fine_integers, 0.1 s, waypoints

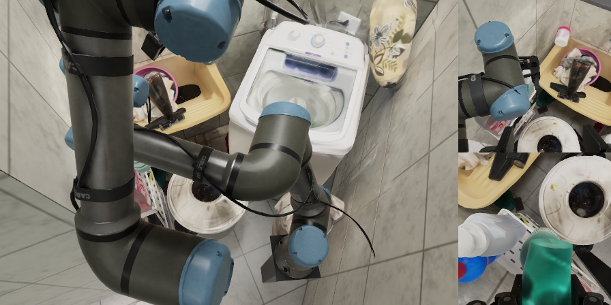R 390 351 1140, 8 1 -100, -52 -85 -5, 46. L 324 125 1521, 37 48 -79, 80 -60 1, 68. Camera -132 25 1874, 49 -3 -87, -7 -100 -1
38964,35100,113981,-29900,8448,-1137,4555,32402,12546,152076,-24426,-12289,-8299,6825

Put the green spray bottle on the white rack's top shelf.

38180,38592,113668,-29947,8328,-1141,708,32395,12539,152084,-24337,-12406,-8253,6776
